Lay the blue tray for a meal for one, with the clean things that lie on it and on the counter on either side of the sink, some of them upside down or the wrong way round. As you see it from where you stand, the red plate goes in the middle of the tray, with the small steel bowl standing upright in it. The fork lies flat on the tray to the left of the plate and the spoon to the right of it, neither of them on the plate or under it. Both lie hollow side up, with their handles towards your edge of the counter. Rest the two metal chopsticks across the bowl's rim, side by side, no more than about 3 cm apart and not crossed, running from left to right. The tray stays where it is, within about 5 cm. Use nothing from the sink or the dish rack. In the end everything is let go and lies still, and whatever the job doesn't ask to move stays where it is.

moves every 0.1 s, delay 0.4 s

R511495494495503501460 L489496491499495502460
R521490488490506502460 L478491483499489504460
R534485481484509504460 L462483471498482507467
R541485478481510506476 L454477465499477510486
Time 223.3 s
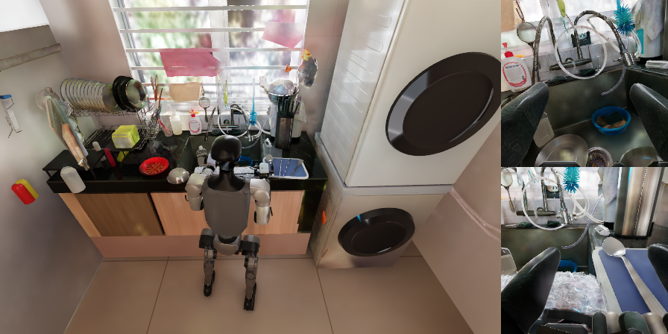C538 R520704519504484599600497496078e515718429 L448702540525482595596521479078e432714446

R544492475479511506488 L449479460499475511495
R543499474479511507500 L448482458499475512500
R539504476481510506500 L450492455499476512500
R535507478482509505500 L452498453500477512500
R522507486488506504500 L457508453500480512500
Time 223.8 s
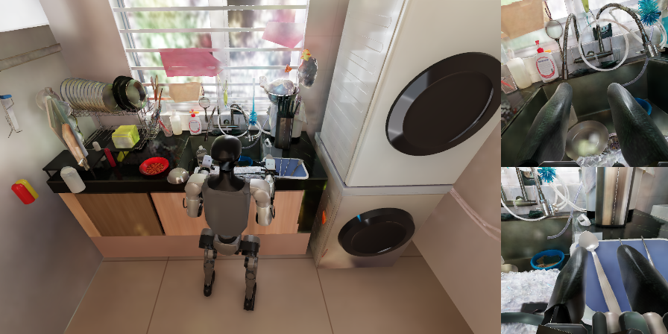C538 R534698513517505598599499484023e519718429 L434698527502486599595530502032e430715434

R510506493494503503500 L461511454502482512500
R502504498 L464515454502484512500
L465519454502484512500
L470518459501486511500
Re507498497 L474516464501488510500
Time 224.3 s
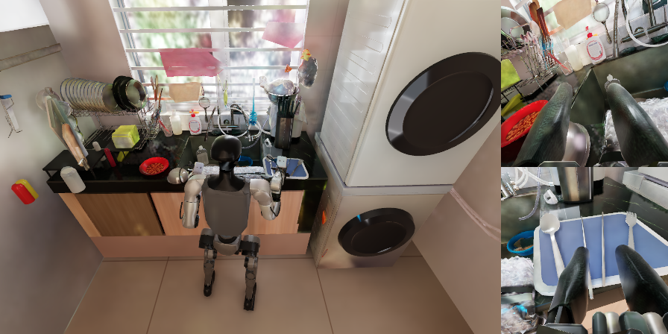C538 R547699506527526593596500472022e524716435 L416699509475488596585544528032e430713418

Re507498497 L484509478500493507500
L491505488499496504500
L496501495
L497502496
L497502496
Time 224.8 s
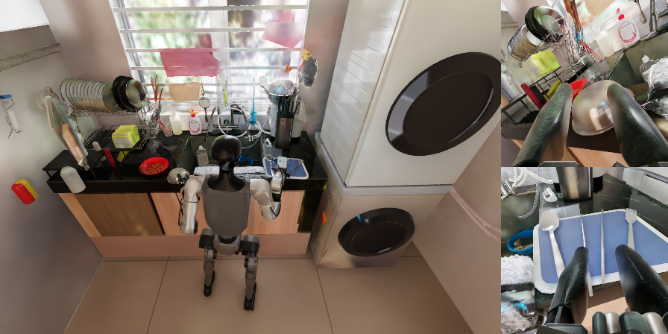C538 R547700506526527593596501472022e525716434 L403706491458480589570555546032e432707405

L497502496
L497502497
L498501498
hold
hold
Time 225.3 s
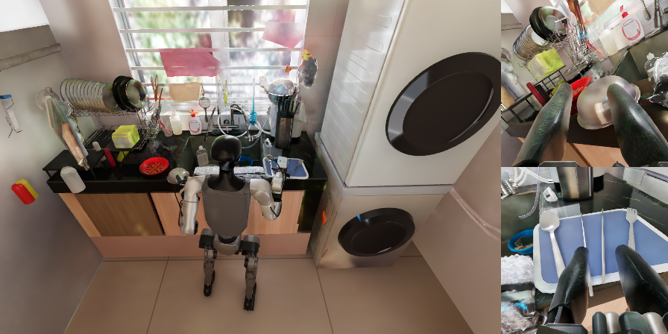C538 R547700506527527593596501472022e526716434 L403706491457480588569556546032e432706404

hold
hold
R502510504495501501492 L495502501501504493491
R504519508490502502492 L491504501501507485491
R506529512486503504495 L483508502502513471494
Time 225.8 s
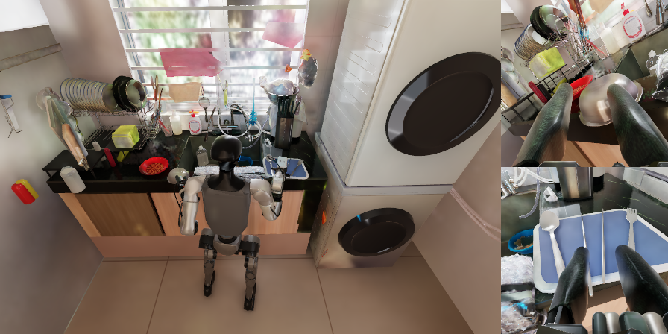C538 R547700506527527593596501472022e526715435 L402706490457480588568556546032e431705404

R507534513484504505500 L478509502504517461500
R509535512485505504500 L473510502508518453500
R508533511486504504500 L470511500510517448500
R505527507491503502500 L469515497514514447500
R503520504496501500500 L469517495516512447500
R501510502 L471519492520508448500
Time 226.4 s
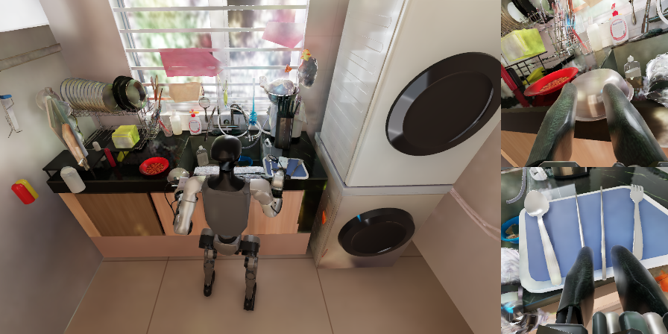C538 R549710511528544585595502468015e526715438 L397711492471493595593523530023e425703404

R500504502 L474520491522507449500
R499502500499500500485 L480519491526505450500
R499502500499500500485 L485518491528505452500
R499502499e504499498 L491513492531503454500
R499502499e504499498 L495510493532502455500
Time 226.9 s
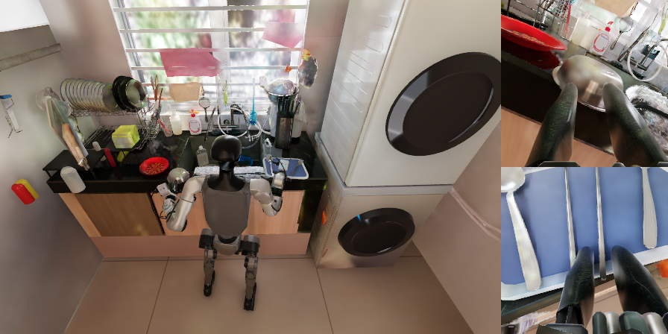C538 R551718512529550581594501466015e526714439 L388720491485487598584445505023e420705410

R498502500 L499506495534501456500
R498502500 L502504498535501456500
R498502500 L504502500534500458500e516511537
R499502500 L506502501533500460500e517508536
L505500501526500469500
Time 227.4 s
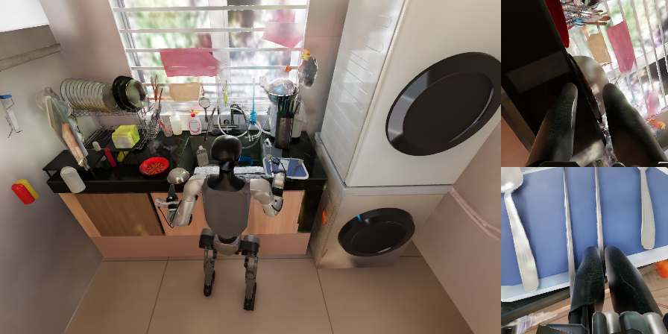C538 R551718512530550581594500465004e527714439 L387726491474458587530411466023e422711423

L504500501520501478500
L502500500511501488500
L500500500506500494500
L498498500
L498498501
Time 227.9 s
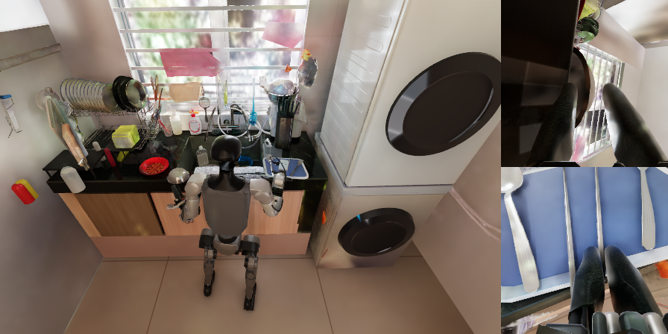C538 R551718512530550581594500465004e527714439 L390726493449445566488428431023e427715436

L499497502
L499497502
L499498501
hold
hold
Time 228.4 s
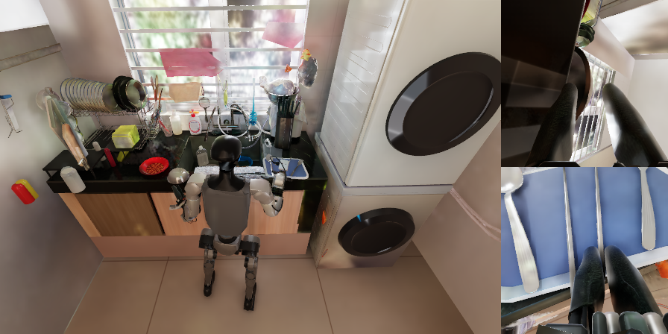C538 R551718512530550581594500465004e527714439 L391726492445445563483434427023e428715438

hold
hold
R500489500 L497496504
R500478500 L493493509
R516477496503499498496 L491490511
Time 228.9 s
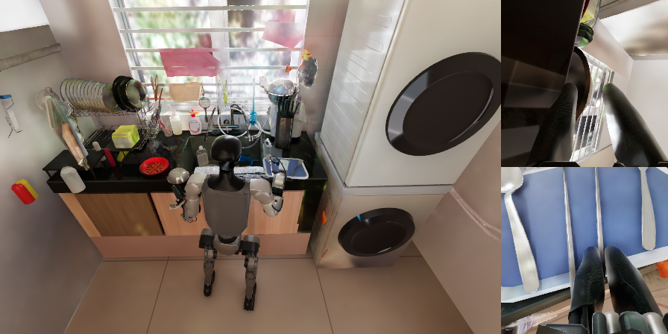C538 R551718512530550581594500465004e528714439 L391726493445445562482435426023e428715438

R535478493509500496496 L490490511
R556483490510501496496 L491491509500499500493
R563486491509500498496 L491492508499499500493
R570487488504501499496 L494494505e506501505
R571488486500502501496 L497497502e506501506
R566489486498503502496 L500501501499501501483
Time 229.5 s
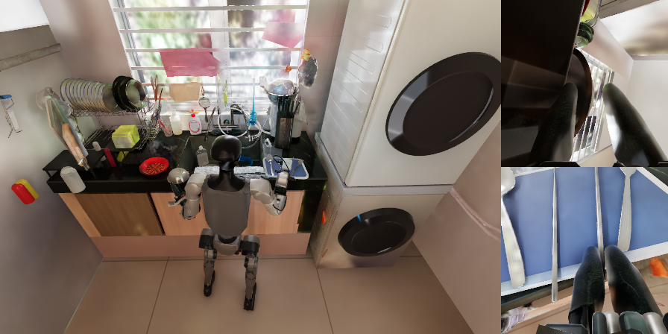C538 R559716509528551581594500467004e534710438 L388723497445445563482435426020e427715439

R561492486498503502496 L500500500499501501483
R541498493 L501502501498501500491
R525505497502501497496 L502503501498501500491
R510508502504500496496 L501503501498501500492
R507511501503500496496 L501504501
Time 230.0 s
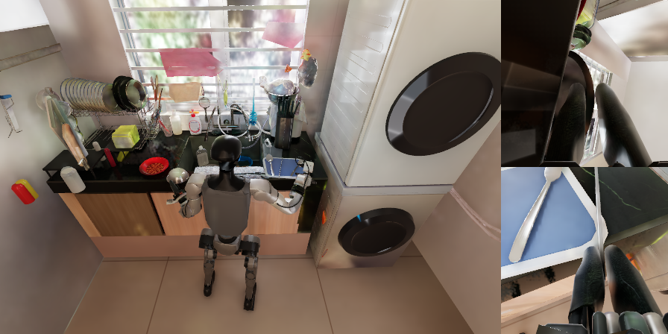C538 R584716503527557578594501466004e547702432 L386721498444444561483436425009e428715441

R505507500502501496496 L501503501e504500504
R505501499501501497496 L501503501e504500504
R505498498500501497496 L501503501
R505498498 L501503501
R505497498 L501503500
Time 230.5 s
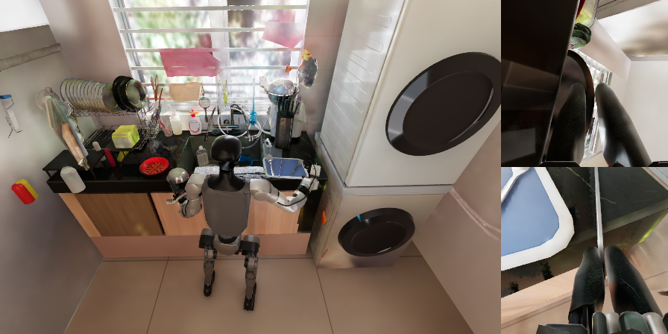C538 R591722502527555579594503466004e548699433 L386720498444443561483436425009e429715441

R505497498 L501503500
R504497498 L500502500
R504497498 L501502500
R503498499 L501502501
R502498500
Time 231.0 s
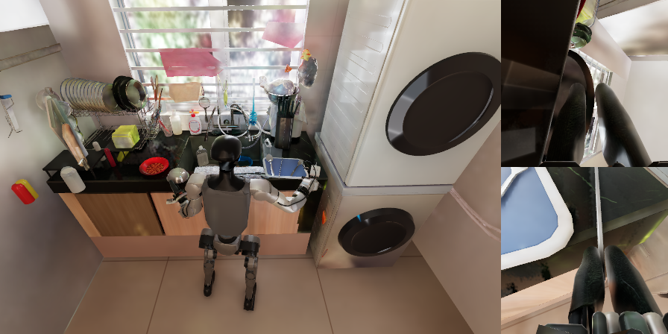C538 R591722502527555579594502466004e548700433 L386720498445443561482436425009e429715441

R501498500
R501498500
R500498501
R500498501
hold
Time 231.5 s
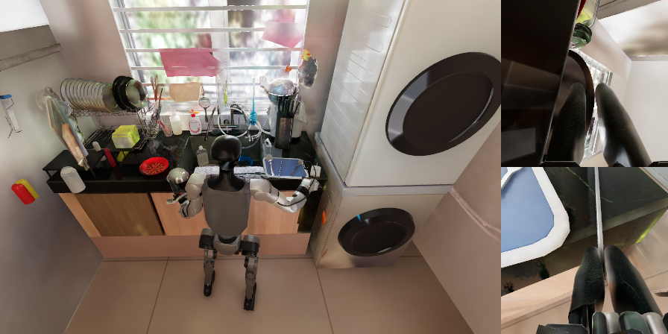C538 R592722501529555578594501465004e548700432 L386721498445444561482436425009e430715441

R500498501
hold
R500498501
hold
R500499501500500500514 L500491499
R500499501500500500508 L500482498
R499488499500500500505 L492467497500500507491
R498476497 L484457496500501514491
R481473498504498498508 L476448497498504527491
R464479500507496498508 L471442498496507536492
R444486503511493498505 L475443504492509541493e444478500
R436486506513492497500 L483446507493511539493e448472503
R430487505514492496500 L488449508491509538493
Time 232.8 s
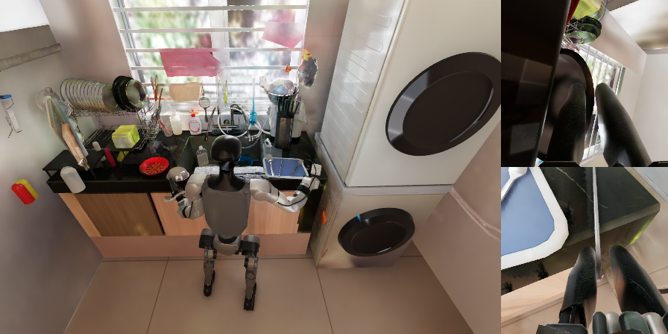C538 R592716500530555578593499464015e547701431 L383713499454445570488426434008e429714437

R429486505514492496500 L490450509490508539493
R427487503512493497500 L496455512490506539493
R428487502510493498500 L498457515490506540493
R440488500508495498500 L501464516489504539493
R452491498505496498500 L502468518488504539493
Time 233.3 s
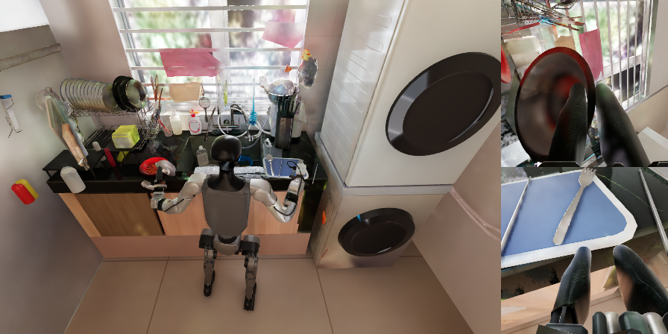C538 R565713501524541588596501474019e537710424 L373697503497453588529415456007e409704436

R472495499502498499500 L503476519487503539493
R485498500 L503478521487502540493
R494502500 L503486522486501539493
R495501500 L504489524486502538493
R496501500e502499496 L503495525485501538493
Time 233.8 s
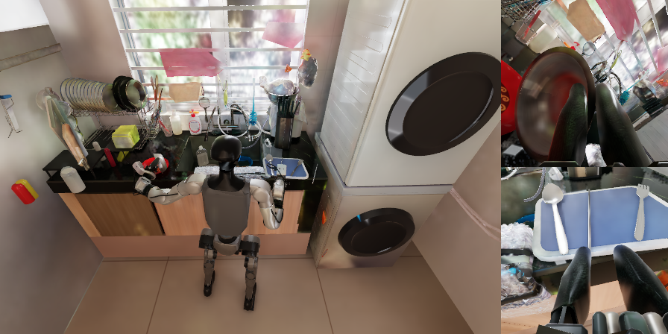C538 R543709500519531593598500480019e526716421 L369690510517483597569432476007e399691438

R497501500e504498496 L501501524483500537493
R496501501 L501507524482500537493
R498501501 L501509524482500537493
L501513522481499537493
L500516520480499537493
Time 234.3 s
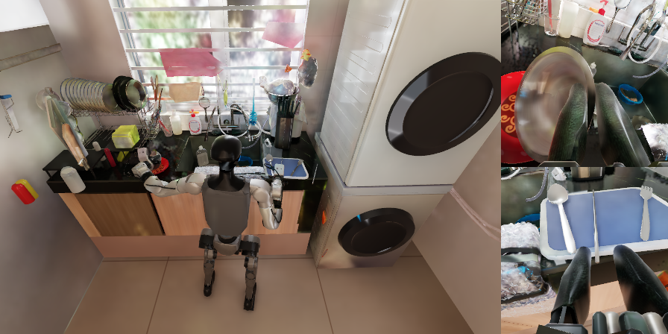C538 R542708500520531593598499480019e526716420 L366694519510527596598482495007e396682442

L500516518481498537493
L499517515481498537493
L500512510485498531493
Re505497496 L500508507488499525493
Re505497496 L500499503494499513493
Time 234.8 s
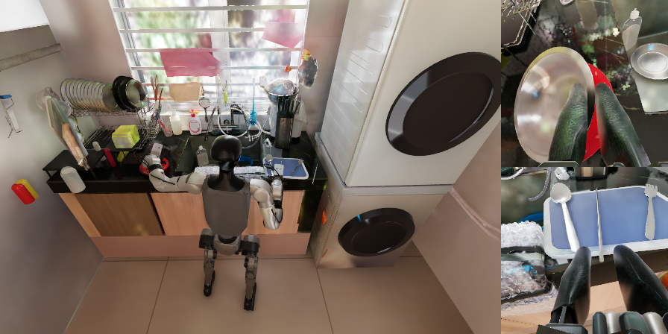C538 R541709500518531593598501480019e527716420 L364704528482555582593537496007e397680449

L500492503499500505493
R498501500 L501488503
L502487504503500498493
L503488504503500497493
L503488503502500497493
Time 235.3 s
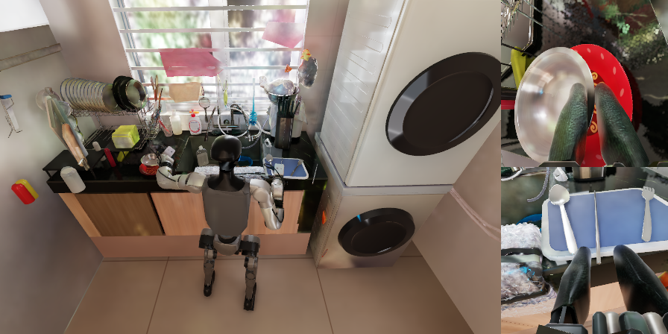C538 R541708501519531593598500480019e528715419 L363711530460558571575565488007e400681454

L502490502502500497493
L501492502
L500494501
L500497501
hold
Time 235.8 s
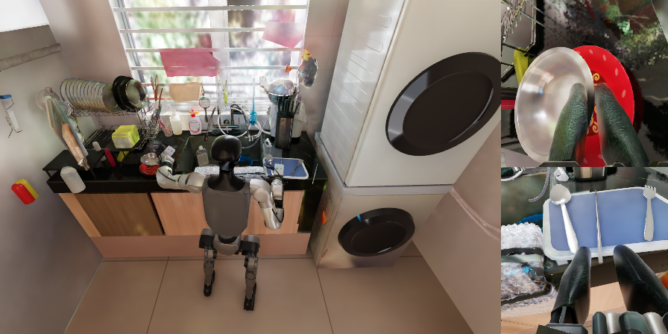C538 R541709501519531593598501480019e528715419 L364709531461558572575565489007e400680454

hold
hold
hold
R501507507496500501495 L499506499500500495493
R503513514492500501495 L499511499500500489493
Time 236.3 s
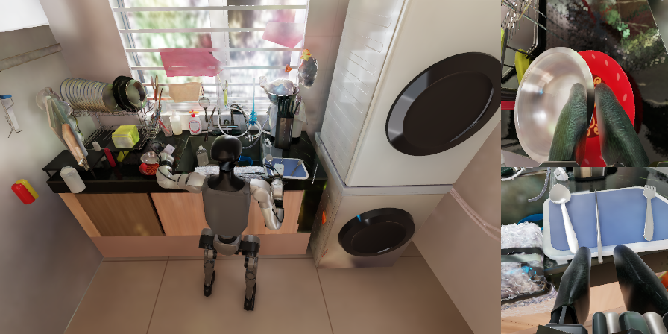C538 R541709500519531593598501480019e528715420 L364707531461557573576564490007e400680454

R504520520488500502500 L499515499500500488493
R505524520487500503500 L500517500500500489493
R503524513490500503500 L501518500500501494493
R502522506494500501500 L502516501
R501513502 L503510501
R502504502 L502506501
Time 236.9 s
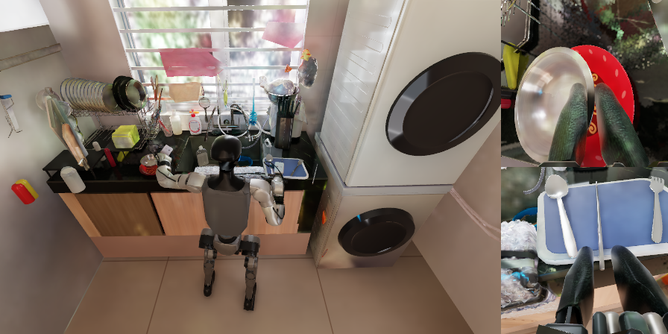C538 R542713507518540590598500480015e530715426 L362711530467561572583555490007e400680455

R502502501500501500485 L501503500
R502502500499501500485 L501503500
R501502500499501500495 L502503501
R501502500 L502503501
L501502500
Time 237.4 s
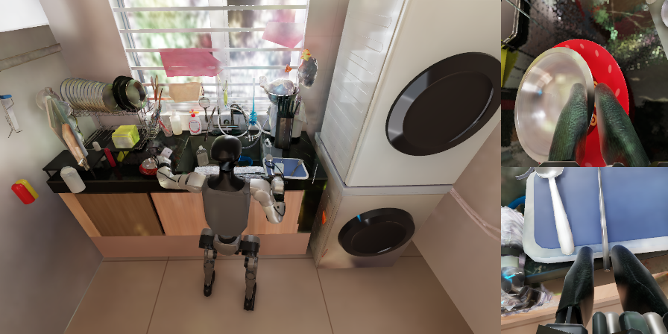C538 R542718508517544588598500481005e530715428 L363715530469562572584553490007e401682455

hold
hold
hold
hold
hold
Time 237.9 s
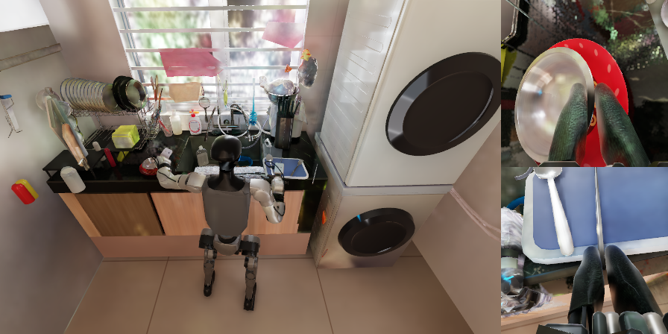C538 R542718508518545588598500480005e530715429 L363715531470562572584553490007e401682456

hold
R500490499 L500501500500500500514
R500478499 L500501500500500500511
R516475497502502500496 L503495493500500500508
R530475496506503500496 L505491486
R550482494506506500496 L508484481
R561486494506508500496 L510478482502501500500
R568491492504510500496 L505480477501509510500
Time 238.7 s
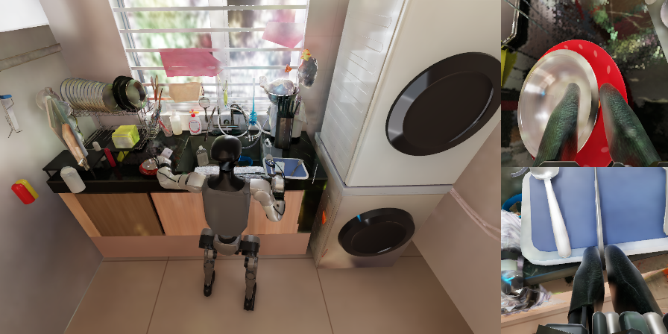C538 R544715508519547586598500478005e532713431 L363715530469562572584554490017e400681453

R571493491502510500496 L500484473500517519500
R568497490500509500496 L497486474501523527500
R563500490498508501496 L497484479503526531500
R541505495500505500496 L496486482503524535500
R523508499502503499496 L494492482502521536500
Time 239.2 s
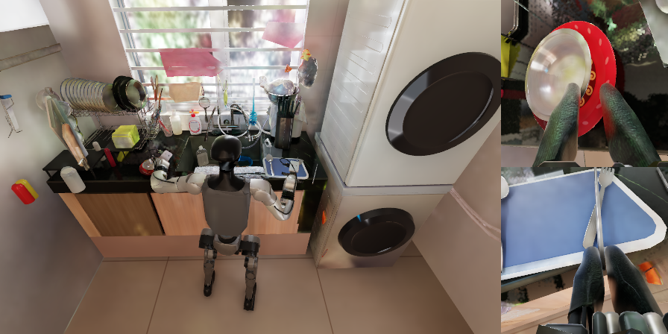C538 R569713504529547584594501467005e540709429 L364714516469564570577560479017e396679441

R508509503504500498496 L493495486502514531500
R504511503503500497496 L493497489501509526500
R502508501 L494497494500503515500
R501504500 L495499495499500508500
L494499496500498503500
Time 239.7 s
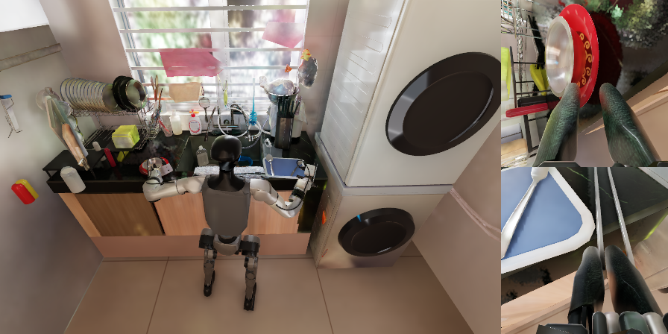C538 R585719501533550580592502460005e545704428 L362713506467550580531586460017e395675427

R502498499 L494499496
R502498499 L494500496
R502498499 L494500496
R502498500 L494499497
R501497500 L495499498
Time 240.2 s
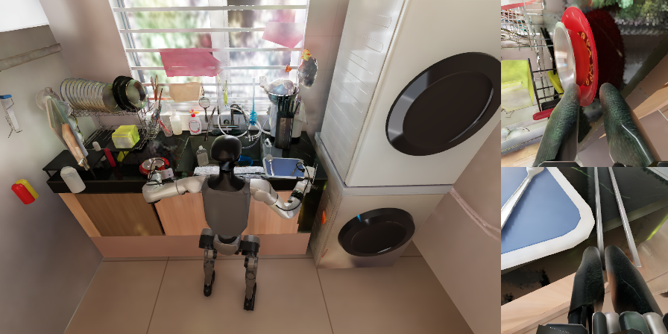C538 R585721501534549580592501460005e544705428 L363712506465544582517590459017e395675425

R501498500 L497499499
R501498500
R500498500
R500498500
R501498501
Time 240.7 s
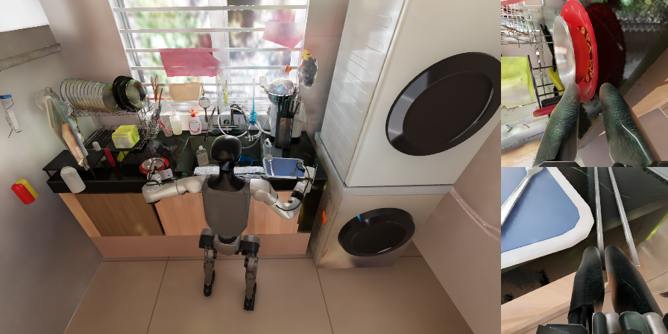C538 R585721501534549580592501460005e544705428 L361712504463545581517590459017e395675424

R500498501
R500498501
R500498501
R500498501
R500498501500499500514
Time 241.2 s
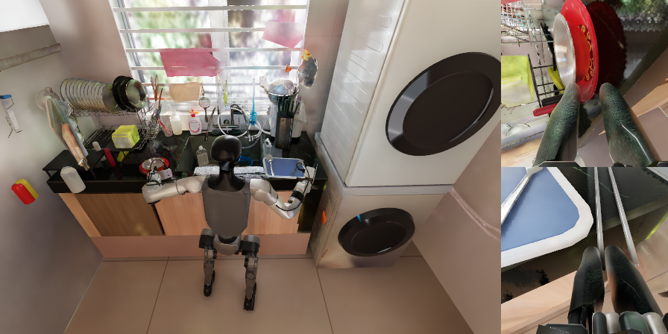C538 R585721501534549580592500460005e544705428 L361712505462544581517590459017e395675424

R500499501500499500507
R500498501
R500499502
R500498502
R500499501
hold
R499489498
R498480496
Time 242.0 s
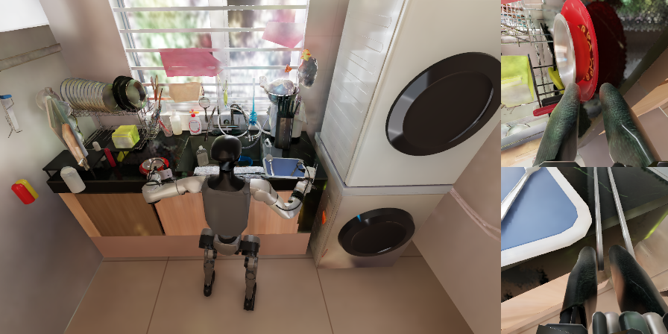C538 R585721501534549580592500461012e544705428 L361712504462544581517590459017e395675424

R490476497502501500515
R483478500503502500515
R469485506506504498510
R459492511508505497500
R452495515509506496500
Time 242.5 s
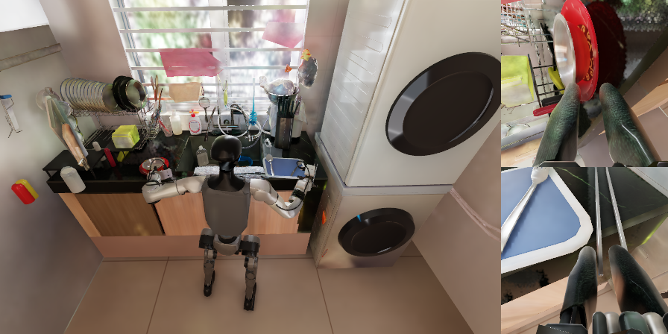C538 R585716500534548580592499461017e543706428 L361712504462544581517590459017e395675424

R452493516509506495500
R460494513507505495500
R466494511505504495500
R480495507503502496500
R489498504
